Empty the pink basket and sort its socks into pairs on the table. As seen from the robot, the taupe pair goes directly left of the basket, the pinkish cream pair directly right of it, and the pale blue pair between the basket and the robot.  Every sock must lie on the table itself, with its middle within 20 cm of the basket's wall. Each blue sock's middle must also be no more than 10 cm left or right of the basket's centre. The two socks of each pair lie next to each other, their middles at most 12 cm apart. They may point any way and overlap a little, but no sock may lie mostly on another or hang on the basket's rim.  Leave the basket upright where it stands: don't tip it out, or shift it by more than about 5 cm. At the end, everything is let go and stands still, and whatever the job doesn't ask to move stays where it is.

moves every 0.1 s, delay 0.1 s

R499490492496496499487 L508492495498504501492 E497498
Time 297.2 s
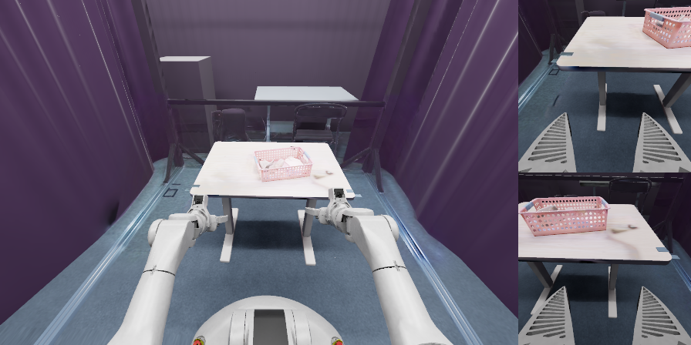C534 R564652408502560580600499498119e552599259 L447659405501565576600500499119e436600259 E500533

R498480485491492499487 L516484490495508502492
R498467484489488498478 L524473485493512503482
R500462483489487497485 L528467482492514504488
R505461480491486497477 L529465482491515504481
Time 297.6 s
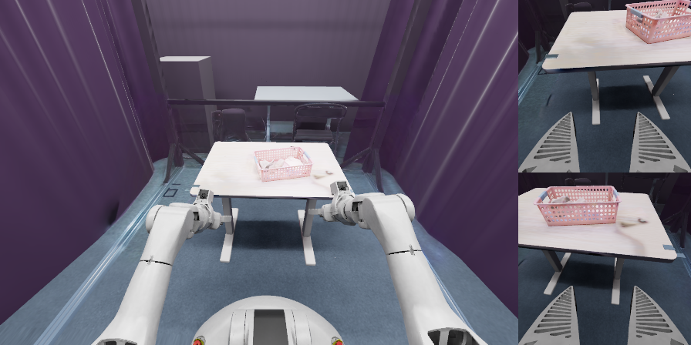C534 R562646401493570571599499510092e560598264 L456653400509571570599502486100e432598262 E500533

R504473491493493498485 L515477491495509502488
R508471485490491496494e597456535 L514478490499511501494
R511475485490493496500e581458530 L514484490494507502500
R516466478487490495484e588439538 L515480486490508505488e428433552
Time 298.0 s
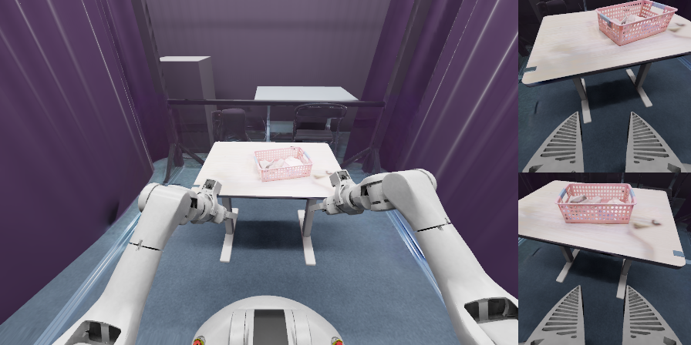C534 R558640398485575564598500522073e579592272 L466644395520573565595501469083e423593269 E500533

R519458473484488494484e588422543 L515471482486510508488e431412569
R523450471483486494477e583405545 L520459473484515510481e436394578
R527444471482486494486e573393545 L522450466482519511488e445380583
R535440480485489494480e556393538 L520442462480521512481e457369585
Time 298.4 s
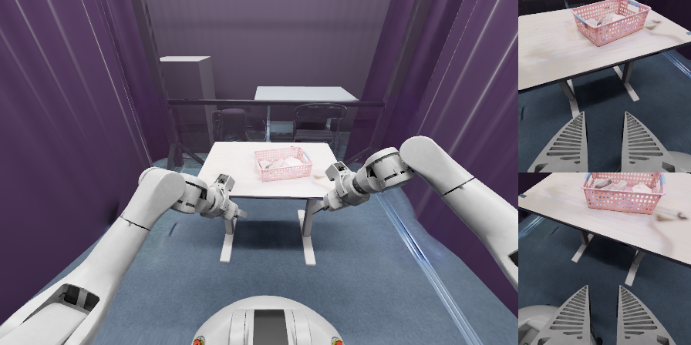C534 R553634387477586546592503540043e600575282 L479640392527577558591500458059e412580280 E500533

R532439492489492495488e537402530 L516437461480522513488e471360583
R522452505496497498495e520435517 L507437465481519513487e483365572
R512463514e510463507 L498438475485515512494e493375558
R505481511 L486449491491508509500e496407536
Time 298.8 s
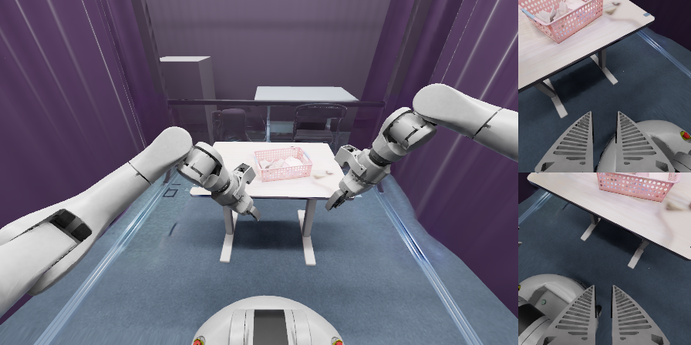C534 R561621380478593530587505548027e613547292 L493631379532588536577498437038e406556299 E500533

R501492505 L482460510498501505500e497446515
R500496502 L490478515502498501500
R499497502 L498495504
R499497501
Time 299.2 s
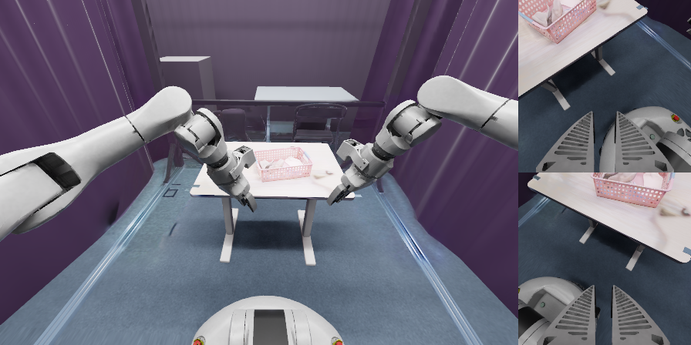C534 R562618382478592531588505548027e614545292 L490620379528591530575499434036e406536307 E500533

R499498501
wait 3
B505499500
B510499500
B514498500
B518497500
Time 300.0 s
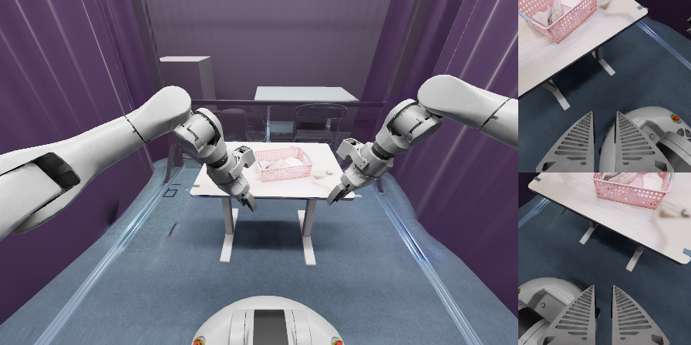C534 R561617383477592532588505548027e614544293 L489619379528591530575499434036e406536307 E500533

B520496500
B521495500
B522495500
B522495500
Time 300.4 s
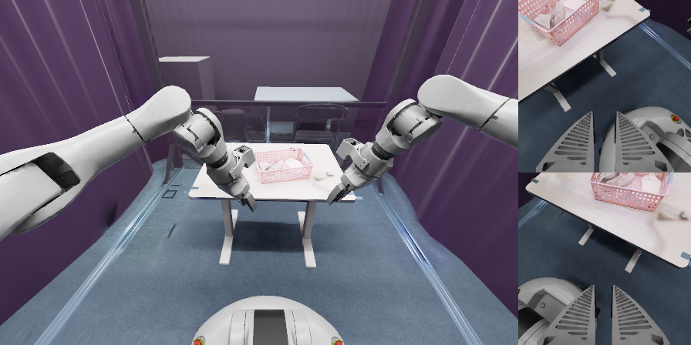C533 R561621387477592532588505548027e614548296 L489623383528591530575499434036e405539311 E500533

B522495500
B522494500
B522494500
B522494500
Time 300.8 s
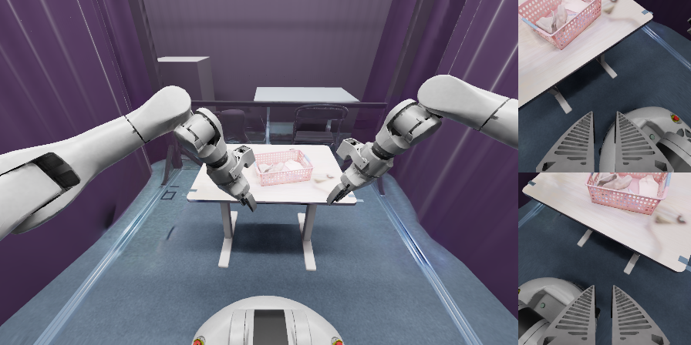C534 R565619387477592532588505548027e619546297 L494621384528591530575499434036e410537312 E500533

B522495500
B522495500
B522495500
B522495500
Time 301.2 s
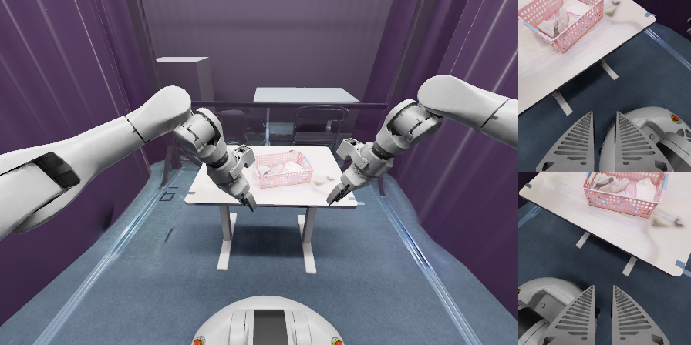C534 R559619386477592531587505549027e614546296 L488621381527591531576499435036e405537308 E500533

B522494500
B522494500
B522494500
B522495500
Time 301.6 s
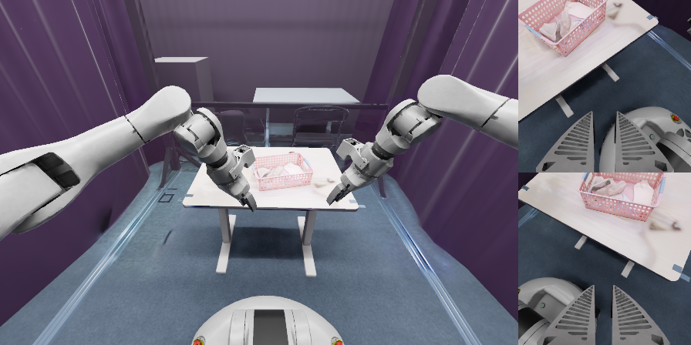C533 R562619388477592531587505549027e616546298 L490621384528591530576499435036e407537311 E500533

B522495500
B522495500
B522495500
B522495500
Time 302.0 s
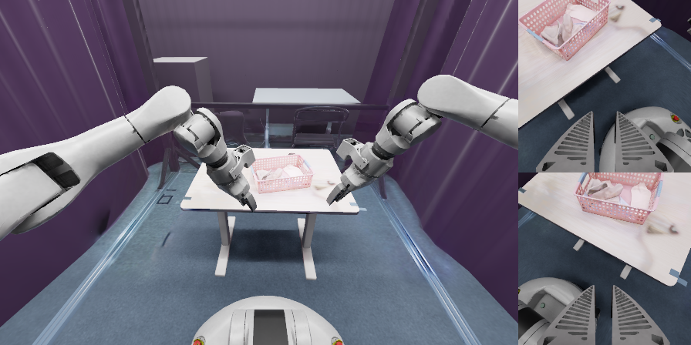C534 R565622389477592532588505548027e618549299 L493624386528591530575499434036e409540314 E500533

B521494500
B521494500
B521494500
B522495500
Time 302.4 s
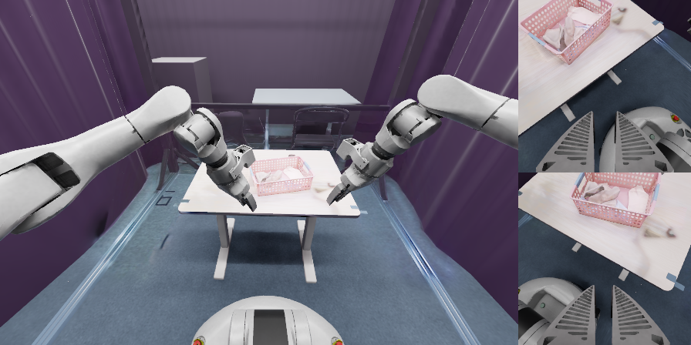C533 R561620389477592531587505549027e615547300 L489622384527591531576499435036e406538311 E500533

B522495500
B522495500
B522495500
B522495500
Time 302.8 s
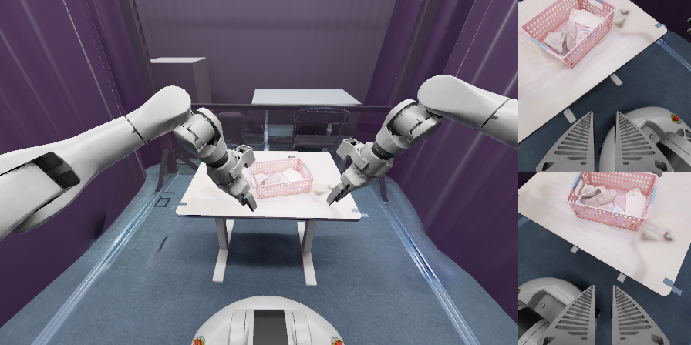C533 R562620389477592532588505548027e615547299 L490622386528591530575499434036e406538313 E500533

B522495500
B522494500
B522494500
B522494500
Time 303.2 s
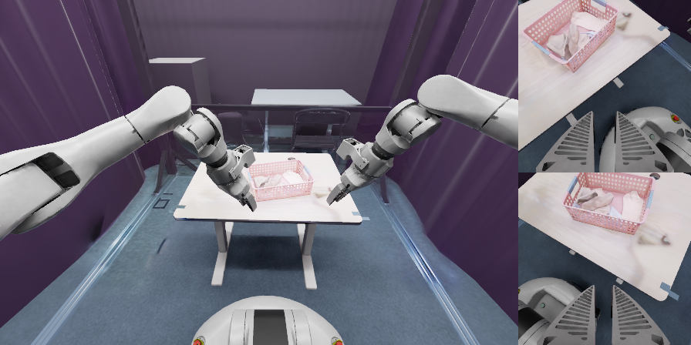C534 R564622388477592531587505549027e617549298 L492624384528591530576499435036e408540311 E500533

B522495500
B522495500
B522495500
B522495500
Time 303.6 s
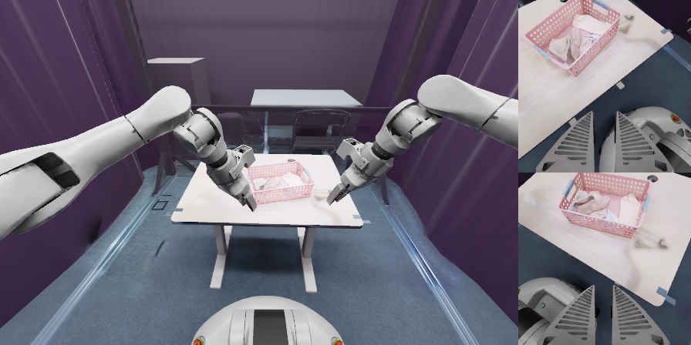C533 R562620391477592532588505548027e615546301 L490622388528591530575499434036e406538316 E500533

B522494500
B521494500
B521494500
B521495500
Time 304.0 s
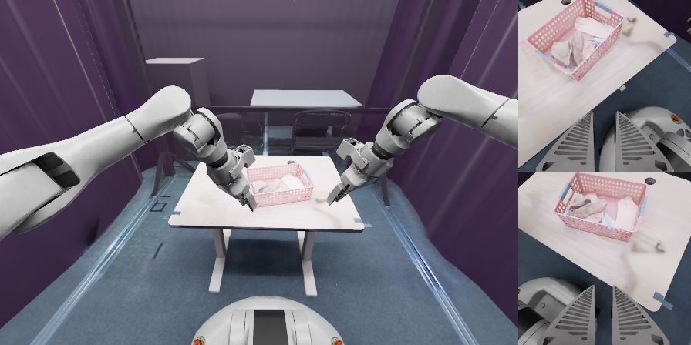C534 R563621388477592531587505549027e617548298 L491623384528591530576499435036e408539311 E500533

B522495500
B522495500
B522495500
B522495500
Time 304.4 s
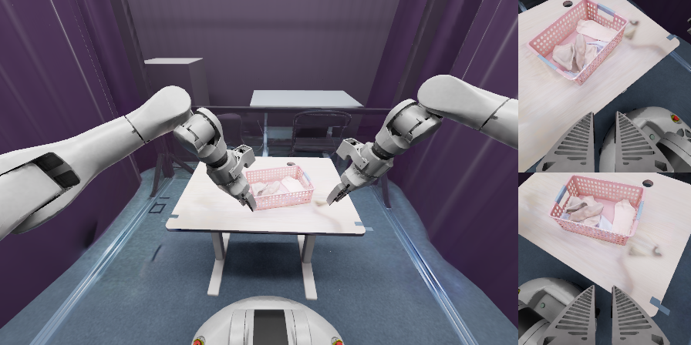C534 R562620388477592532587505548027e616547298 L490622384528591530576499435036e407538311 E500533

B522494500
B522494500
B522494500
B522495500
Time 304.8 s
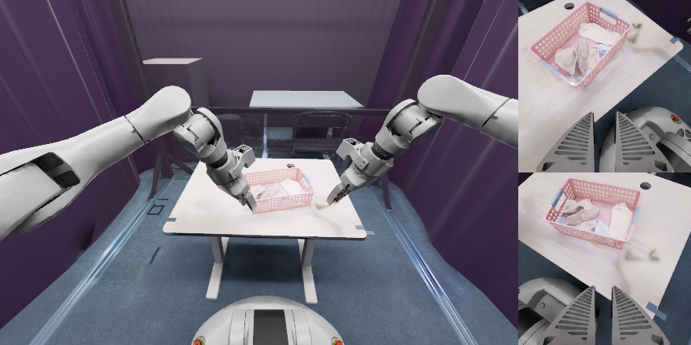C533 R563618386477592532588505548027e616545297 L491620383528591530575499434036e407536311 E500533

B522495500
B522495500
B522495500
B522495500
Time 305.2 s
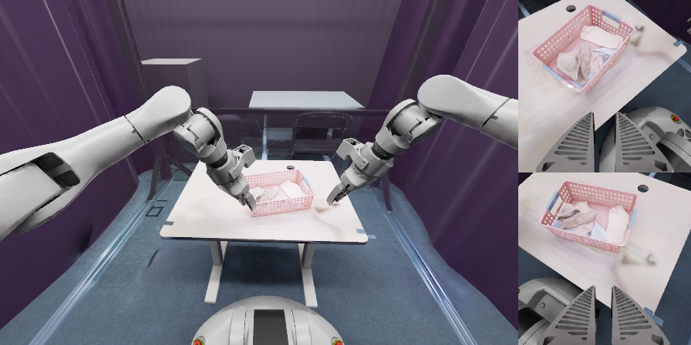C533 R563625386477592532587505548027e617552297 L492627383528591530576499435036e408543310 E500533

B522494500
B522494500
B522494500
B522495500
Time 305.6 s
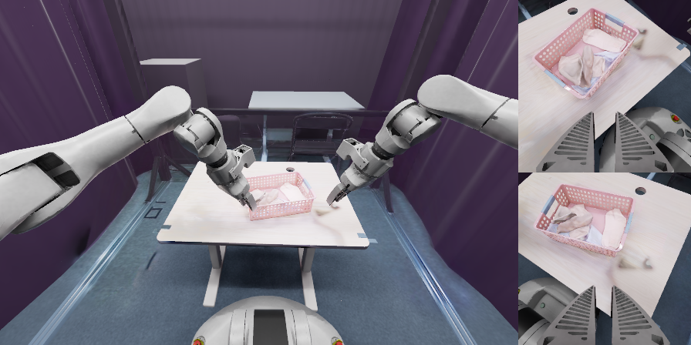C533 R563620391477592531587505549027e617547301 L491622387528591531576499435036e408539314 E500533

B521495500
B521495500
B521495500
B522495500
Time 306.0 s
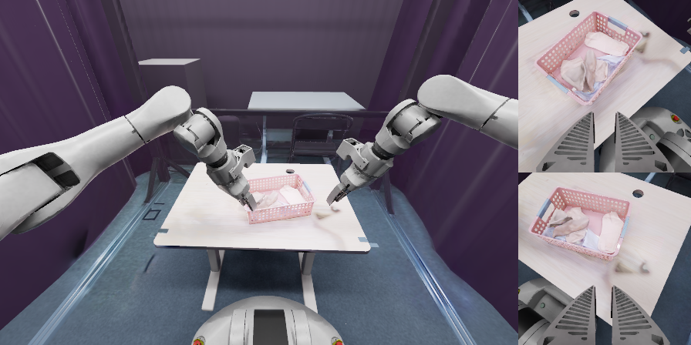C533 R562618390477592531587505549027e616545301 L490620386527591531576499435036e407536312 E500533

B522495500
B522494500
B522494500
B522494500
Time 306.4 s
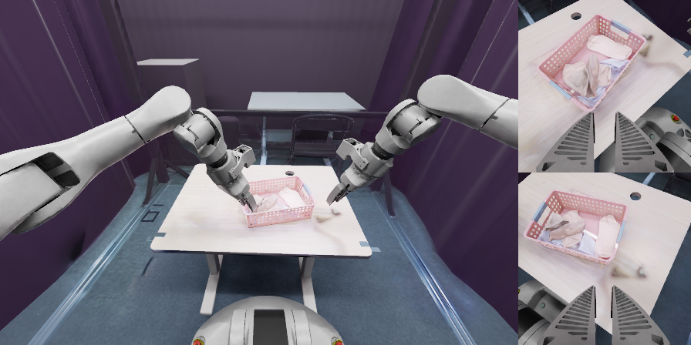C533 R560619386477592532587505548027e613546296 L488621383528591530576499435036e405537310 E500533

B522494500
B522495500
B522495500
B522495500
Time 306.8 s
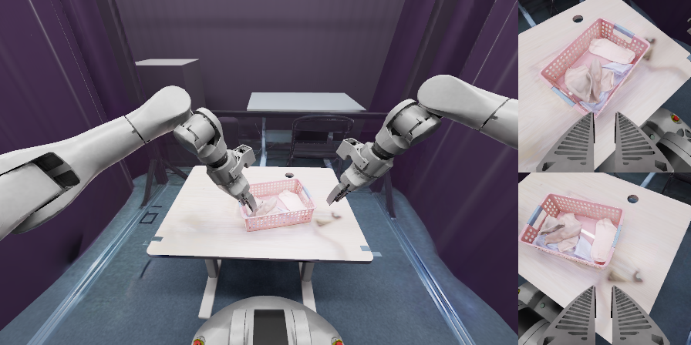C534 R564621389477592531587505549027e618548300 L492623385528591531576499435036e409539312 E500533

B522495500
B522495500
B522495500
B522494500
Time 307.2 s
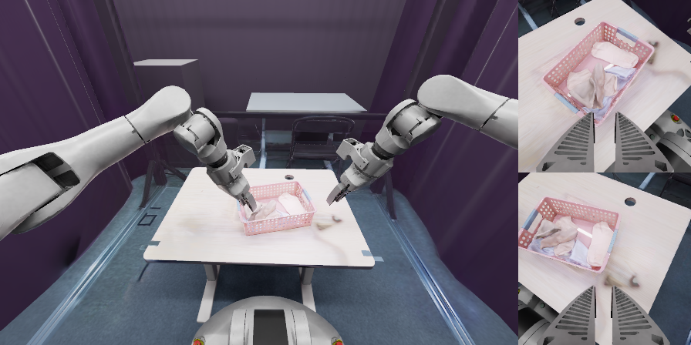C534 R564618390477592532587505548027e618545300 L493620386528591530576499435036e409537314 E500533

B522494500
B522494500
B522495500
B522495500
